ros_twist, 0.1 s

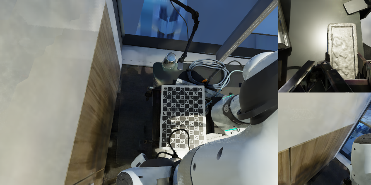R 252 275 15, -50 0 -87, -1 100 0, 47. Camera 391 173 838, 2 -30 -95, -100 -8 0

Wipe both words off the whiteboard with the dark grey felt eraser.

twist: {linear: {x: 0.000, y: 0.000, z: 0.000}, angular: {x: 0.00, y: 0.00, z: 0.00}}
gripper: {position: 0.068}
